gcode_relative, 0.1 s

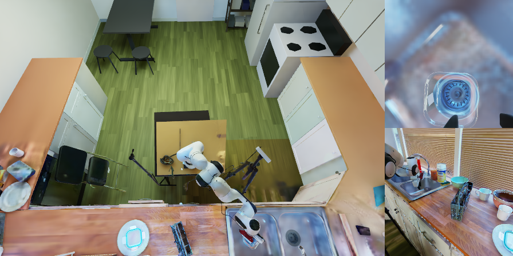R 659 434 13, 19 14 -97, -71 -67 -24, 46. Camera 576 -22 1701, -48 3 -88, 7 100 0

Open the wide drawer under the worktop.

G91 G1 X-7.8 Y-9.6 Z3.9 A-1.5 B0.3 C3.0 S53.6
